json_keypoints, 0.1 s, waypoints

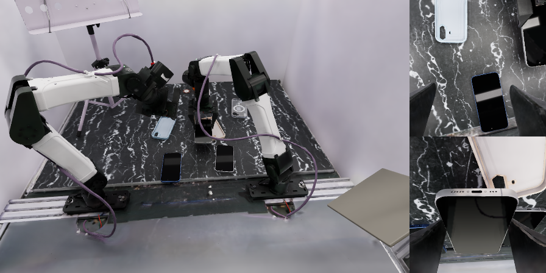R 306 -74 66, -3 -4 -100, -8 -100 4, 72. L 218 80 197, 68 -19 -71, -26 -97 0, 85. Camera -503 -10 719, 75 -6 -66, -9 -100 0
{"right": {"points": [310.2, -69.6, 185.9, 310.2, -28.9, 64.1, 302.7, -120.1, 68.1]}, "left": {"points": [136.2, 102.4, 281.4, 204.3, 29.3, 196.7, 231.8, 130.8, 196.5]}}

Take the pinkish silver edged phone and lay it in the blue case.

{"right": {"points": [325.0, -83.1, 210.9, 330.8, -49.0, 89.9, 311.6, -121.9, 92.0]}, "left": {"points": [154.8, 54.0, 266.8, 221.5, -21.9, 183.3, 252.1, 78.7, 182.6]}}
